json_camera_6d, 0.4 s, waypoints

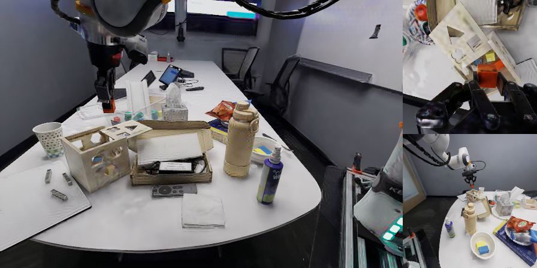R -267 -92 567, -23 76 61, 16 65 -75, 30. Camera 443, 5 -89 -45
{"arm": {"position": [-0.267, -0.092, 0.567], "rotation": [0.960, 0.075, 0.269, 0.158, 0.646, -0.747], "gripper": 0.030}}

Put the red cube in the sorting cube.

{"arm": {"position": [-0.314, -0.052, 0.582], "rotation": [0.967, 0.067, 0.245, 0.142, 0.657, -0.740], "gripper": 0.000}}
